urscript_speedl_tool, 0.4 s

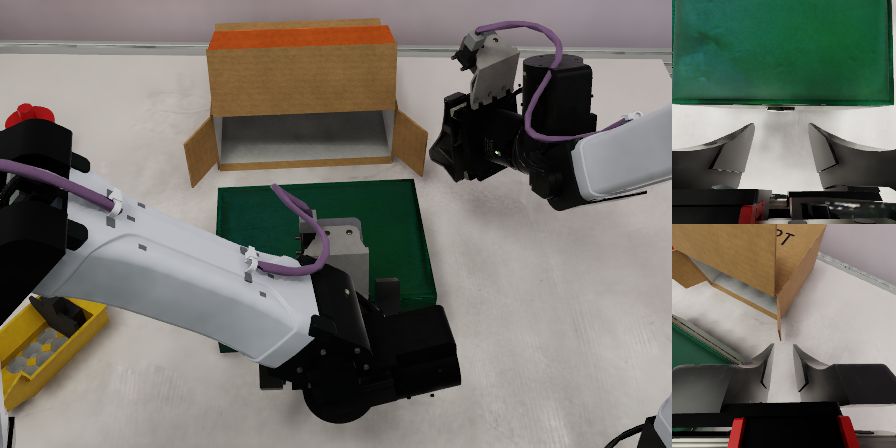R 139 609 685, -53 38 75, 81 -1 58, 29. L -3 653 422, -6 61 79, 100 0 8, 81. Camera 699, 1 74 67, 100 -1 0

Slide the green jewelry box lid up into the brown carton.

speedl(in_tool([-0.011, -0.004, 0.007, 0.02, -0.02, 0.01]), a=5) # right
rq_move(164) # right
speedl(in_tool([-0.001, -0.002, 0.004, 0.01, 0.00, -0.01]), a=5) # left
rq_move(1) # left
